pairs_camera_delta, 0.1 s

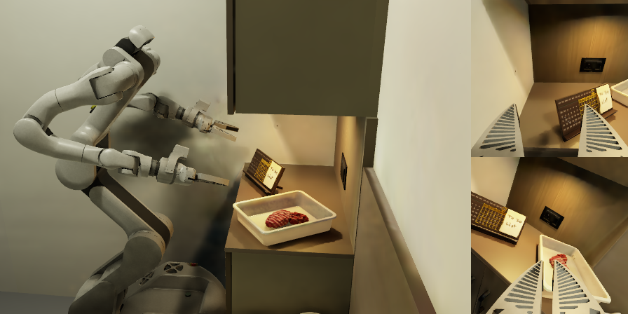R -41 91 1747, 95 21 24, 27 -12 -96, 18. L -1 -101 2144, 93 35 5, -8 35 -93, 119. Camera 822, 0 -94 -34

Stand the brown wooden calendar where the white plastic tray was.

R: position x=+14 y=-9 z=+46 rotation rx=-10.5 ry=-9.4 rz=-7.6 grip=+1 | L: grip=-1
